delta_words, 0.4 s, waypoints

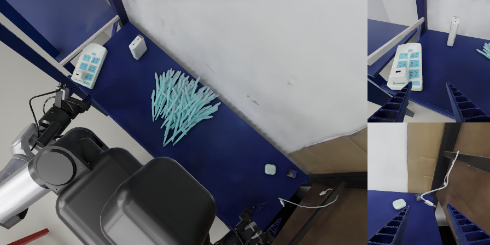R 327 983 -146, 79 9 61, 61 -23 -76, 69. L -414 1013 337, 33 44 84, 93 0 -36, 64. Camera 1126, 0 98 19, 100 0 0

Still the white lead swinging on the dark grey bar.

R left 13 up 1 near 7 tipaway 0 open 1 L right 0 tipaway 0 open 1
